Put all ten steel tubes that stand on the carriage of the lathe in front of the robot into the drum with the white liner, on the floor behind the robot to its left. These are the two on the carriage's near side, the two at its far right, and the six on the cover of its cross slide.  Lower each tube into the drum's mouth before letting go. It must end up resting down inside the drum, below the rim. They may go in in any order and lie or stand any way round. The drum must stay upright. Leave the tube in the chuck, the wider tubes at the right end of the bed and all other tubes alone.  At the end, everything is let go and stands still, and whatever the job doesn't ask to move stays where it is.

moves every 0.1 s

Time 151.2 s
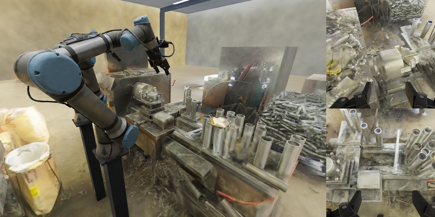C521 R503538487537587533565502424088 L399527637563574525539498408064

L547500538496505506500
L564504543496505507500
L582511544497505506500
L603519540499505505500
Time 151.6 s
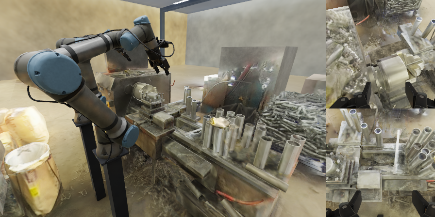C521 R503538487537587533565502424088 L424530652558579518533497406064

L623528531500505505500
L641536516501504504500
L654544498501504503500
L601530493
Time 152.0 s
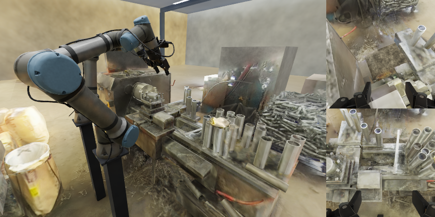C521 R503538487537587533565502424088 L474543657555582515528499404064

L604536479501502500500
L617543462502501499500
L604539463
L595540453501501498500
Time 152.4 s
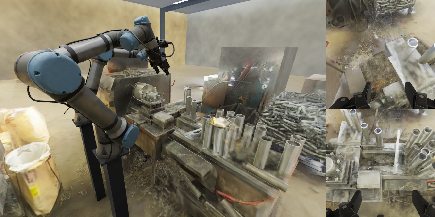C521 R503538487537587533565502424088 L511557645556581516526501403064

L599545439501501497500
L587540443501502497500
L572538443501501497500
L569539436501501496500
